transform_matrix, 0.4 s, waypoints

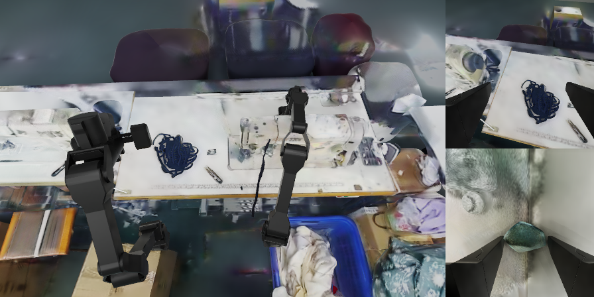R 463 -325 13, -1 0 -100, 100 -2 -1, 51. L 244 254 405, 79 15 -59, 19 -98 0, 86. Camera -118 -40 973, 47 1 -88, -2 -100 -2
right matrix: 0.017 1.000 -0.011 0.463 1.000 -0.017 0.004 -0.325 0.003 -0.011 -1.000 0.013; gripper: 0.051
left matrix: 0.579 0.190 0.793 0.244 0.115 -0.982 0.152 0.254 0.807 0.003 -0.591 0.405; gripper: 0.086

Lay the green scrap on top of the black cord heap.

right matrix: 0.018 1.000 -0.025 0.464 1.000 -0.018 0.008 -0.325 0.007 -0.025 -1.000 0.014; gripper: 0.010
left matrix: 0.580 0.190 0.792 0.245 0.115 -0.982 0.152 0.254 0.807 0.003 -0.591 0.404
